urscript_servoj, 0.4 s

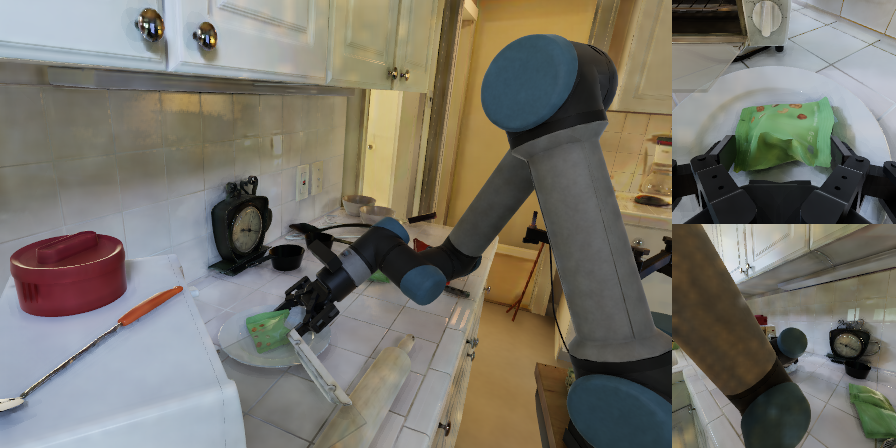R joints -232 -62 125 -169 -37 -70, 578 -203 28, 73 36 -58, 44 -90 0, 78. Camera 511 505 469, -3 -95 -31, -100 1 6
servoj([-4.0499, -1.0852, 2.1826, -2.9551, -0.6466, -1.2141])
rq_move(20)

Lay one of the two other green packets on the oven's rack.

servoj([-4.1027, -1.3471, 2.2469, -2.8638, -0.7203, -1.0717])
rq_move(0)
